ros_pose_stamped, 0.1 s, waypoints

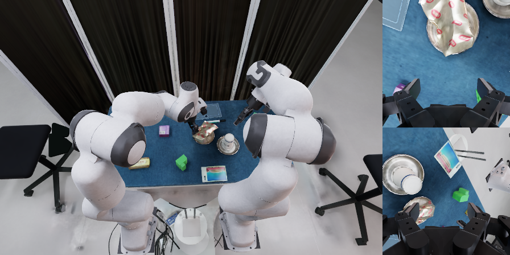R 411 -278 256, -32 54 -78, -63 49 60, 74. L 452 -26 160, 1 0 -100, -88 -48 -1, 85. Camera -180 -20 1102, 56 -1 -83, -4 -100 -1
right_pose: {position: {x: 0.4114, y: -0.2780, z: 0.2561}, orientation: {x: 0.382, y: -0.863, z: -0.329, w: 0.038}}
right_gripper: {position: 0.0739}
left_pose: {position: {x: 0.4515, y: -0.0256, z: 0.1604}, orientation: {x: -0.859, y: 0.511, z: -0.006, w: 0.005}}
left_gripper: {position: 0.0849}

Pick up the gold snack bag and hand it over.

right_pose: {position: {x: 0.4255, y: -0.2815, z: 0.2482}, orientation: {x: 0.326, y: -0.866, z: -0.377, w: 0.052}}
right_gripper: {position: 0.0740}
left_pose: {position: {x: 0.4689, y: -0.0592, z: 0.1288}, orientation: {x: -0.867, y: 0.499, z: -0.003, w: 0.004}}
